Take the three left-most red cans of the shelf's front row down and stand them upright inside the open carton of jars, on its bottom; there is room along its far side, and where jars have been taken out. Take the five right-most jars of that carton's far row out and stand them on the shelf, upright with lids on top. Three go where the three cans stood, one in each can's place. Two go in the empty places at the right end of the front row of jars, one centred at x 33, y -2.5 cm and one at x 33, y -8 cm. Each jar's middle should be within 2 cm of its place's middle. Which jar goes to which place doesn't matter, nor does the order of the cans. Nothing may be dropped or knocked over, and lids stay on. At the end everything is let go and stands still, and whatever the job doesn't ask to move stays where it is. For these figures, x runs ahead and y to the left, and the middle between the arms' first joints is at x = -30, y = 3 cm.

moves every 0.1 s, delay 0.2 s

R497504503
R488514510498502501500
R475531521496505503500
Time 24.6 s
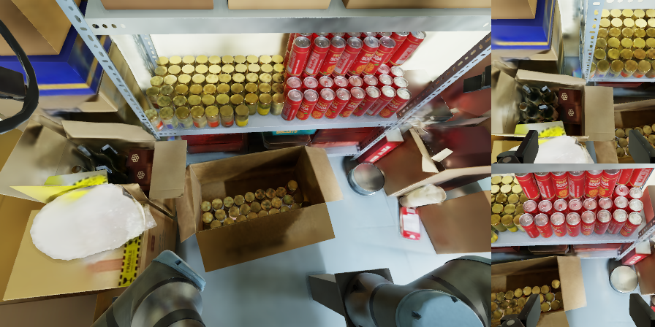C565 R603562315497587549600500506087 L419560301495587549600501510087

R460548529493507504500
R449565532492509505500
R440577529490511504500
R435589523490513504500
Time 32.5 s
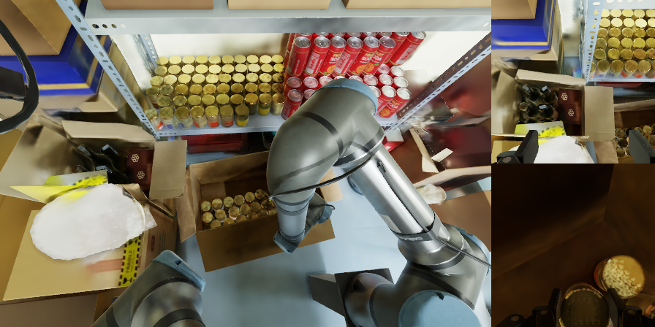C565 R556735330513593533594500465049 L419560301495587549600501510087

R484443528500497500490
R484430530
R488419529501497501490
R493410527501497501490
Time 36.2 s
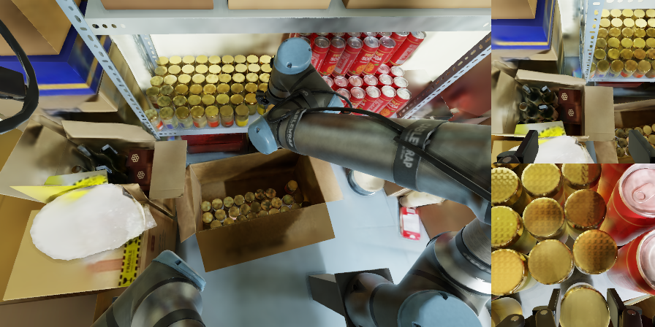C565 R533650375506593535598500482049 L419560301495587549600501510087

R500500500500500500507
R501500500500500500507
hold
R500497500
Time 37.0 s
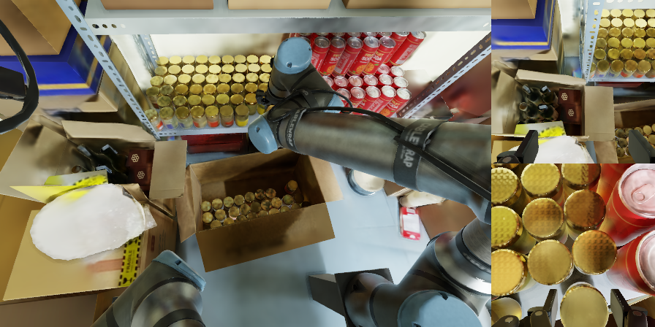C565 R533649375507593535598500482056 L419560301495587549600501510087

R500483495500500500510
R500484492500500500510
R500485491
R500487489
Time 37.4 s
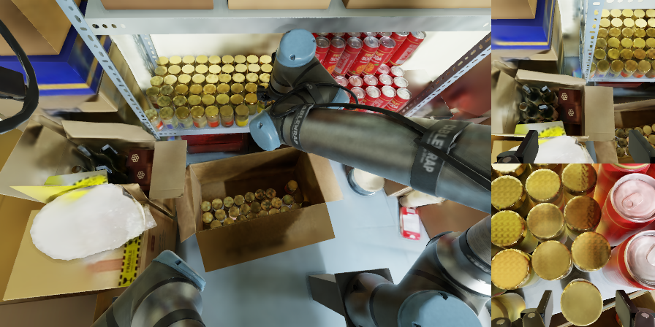C565 R533644373507593535598500482066 L419560301495587549600501510087

R501488489
R501492492
R501496496
hold
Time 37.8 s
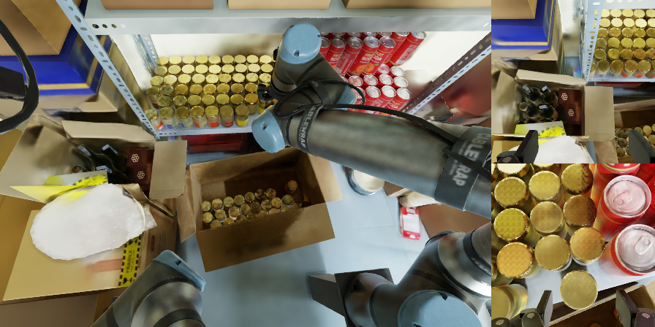C565 R533640370506593535598500482066 L419560301495587549600501510087

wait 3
R503499502501503500500
R513497508503511498500
R526494516506521496500
R535490522510528495500
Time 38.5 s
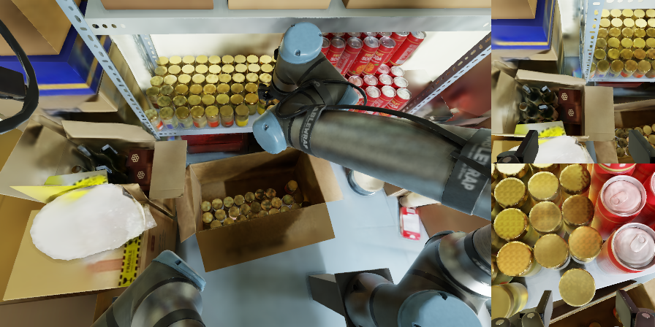C565 R534638370508593536598500480066 L419560301495587549600501510087

R538489523512530495500
R533489519511526496500
R523492513508518497500
R511497506504509498500
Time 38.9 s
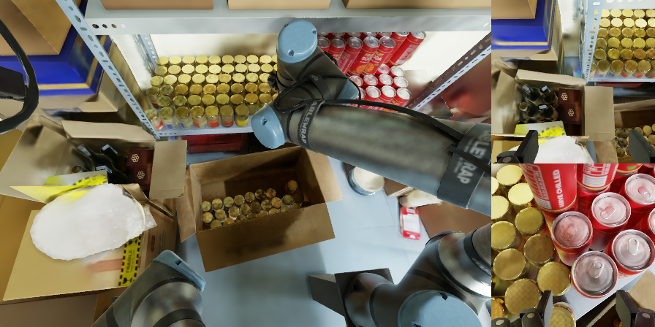C565 R544635376523588541588499453066 L419560301495587549600501510087

R503500502
hold
hold
hold
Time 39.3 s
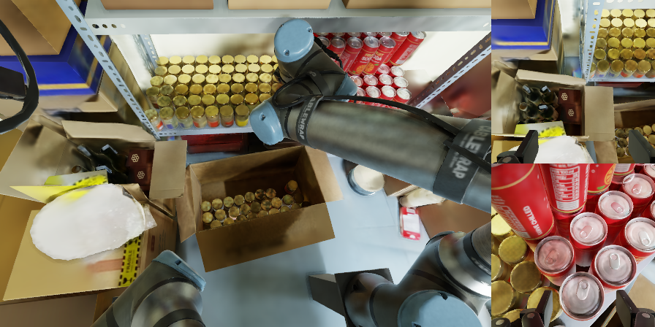C565 R550633379532585542579500439066 L419560301495587549600501510087

R499506501
R499511501
R499515501
R500515500
R500515500
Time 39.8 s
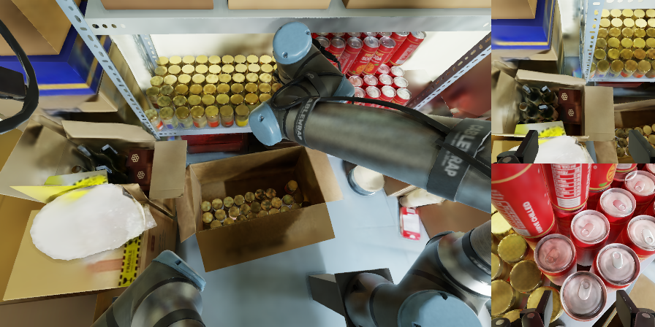C565 R550634379533585542579500439066 L419560301495587549600501510087

R500514500
R500510500
R500509500
R500509500
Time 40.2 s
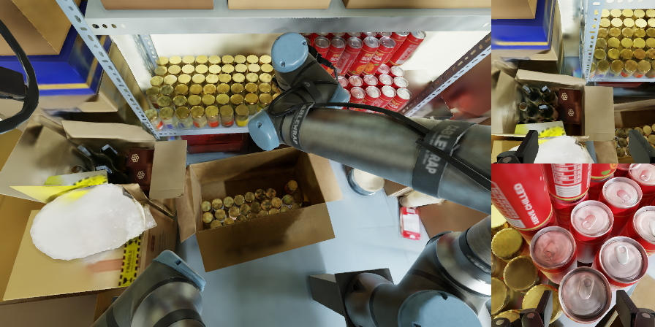C565 R550640379533585542579500439066 L419560301495587549600501510087

R500511499
R500508499
R500507500
R501504500
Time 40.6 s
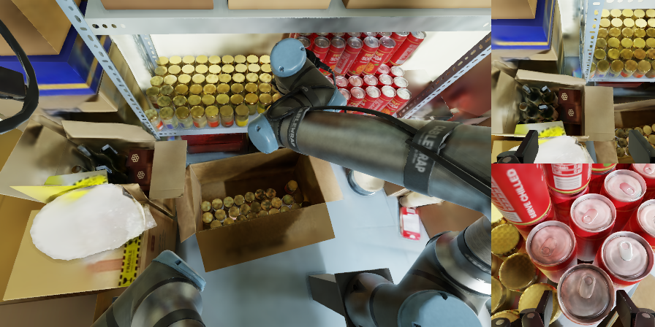C565 R550643379533585542579500439066 L419560301495587549600501510087

R501503500
R501501500500500500464
R500500501500500501464
R500500500500500500464
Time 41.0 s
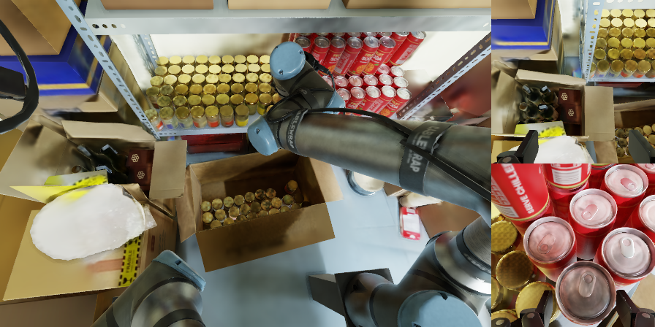C565 R550644379533585542579500439066 L419560301495587549600501510087

R500500500500500500474
R500500500500500500474
R500500500500500500474
R499497498
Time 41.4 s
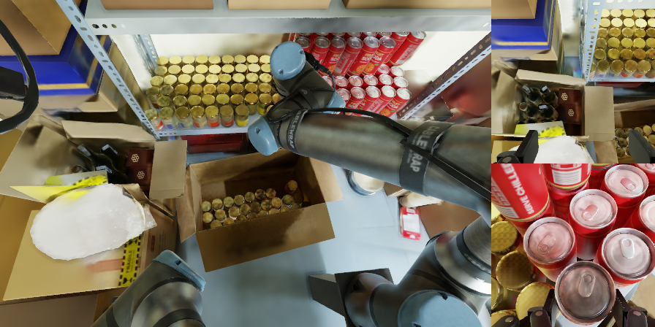C565 R550644379532585542579500439056 L419560301495587549600501510087

R498495495
R497493492
R496491491
R496490492
R496489493
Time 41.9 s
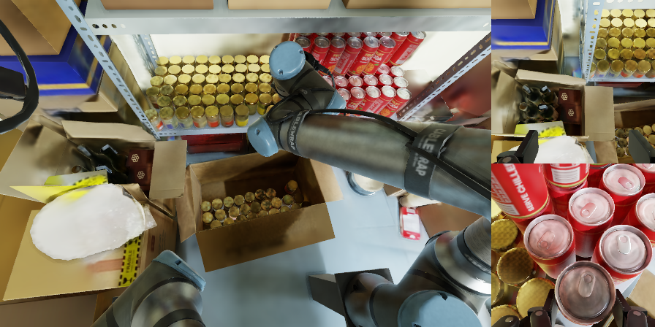C565 R549643377533585542579500439056 L419560301495587549600501510087

R498492496
R499496498
hold
hold
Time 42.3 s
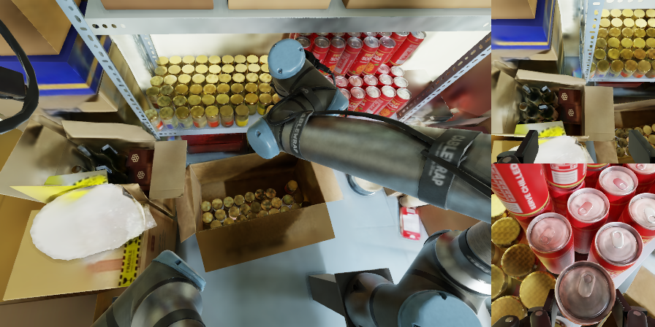C565 R548641375532585542579500439056 L419560301495587549600501510087

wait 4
R498498492
R495497470500498501490
R493497441499497501490
R495499417499496501490
R502503405500496500490
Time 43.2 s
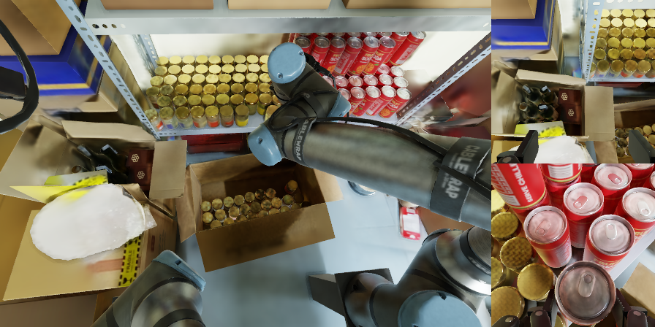C565 R547640369532585543580500440056 L419560301495587549600501510087

R512508404500495500490
R520512415500496499490
R521513434500497500490
R516511458
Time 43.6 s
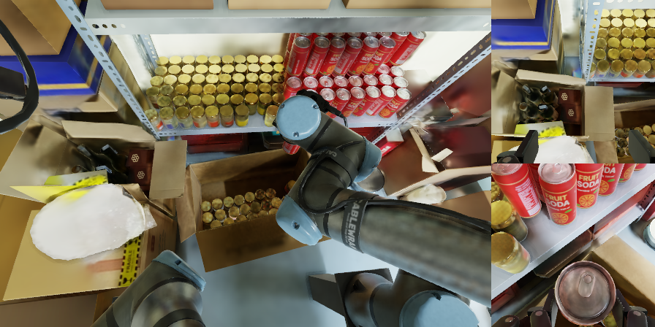C565 R549641336529585544583500445056 L419560301495587549600501510087

R508505482
R502502496
hold
hold
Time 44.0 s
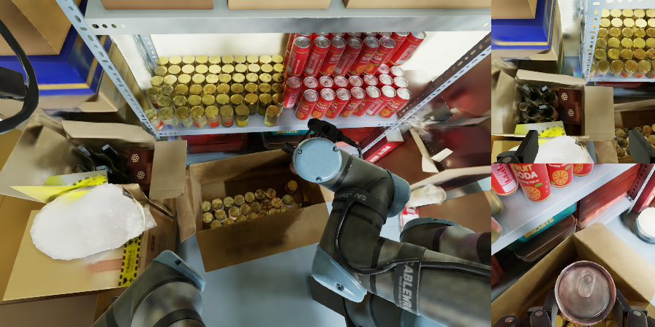C565 R554644322528585545584501446056 L419560301495587549600501510087

hold
R497502501500499499490
R488506504
R474512508500497500490
R460520512500496500490
R449529515500494500490
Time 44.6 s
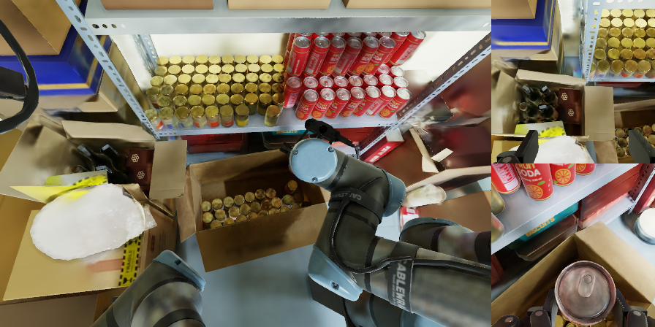C565 R551646323528585545585500447056 L419560301495587549600501510087

R441539516500494500490
R436549515500493500490
R433560512500493500490
R433570509500492500490
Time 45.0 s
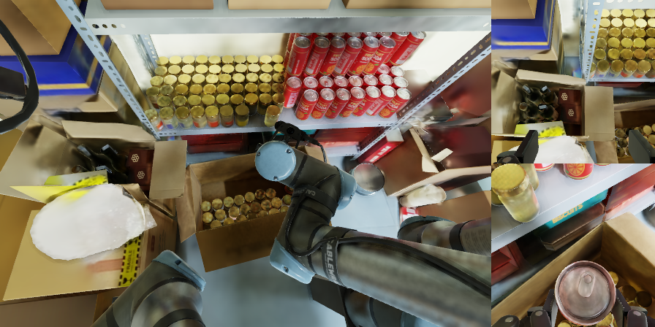C565 R536654327525585547588500452056 L419560301495587549600501510087

R437578506500492500490
R443584501499492499490
R451586497499493499490
R460587493500493499490
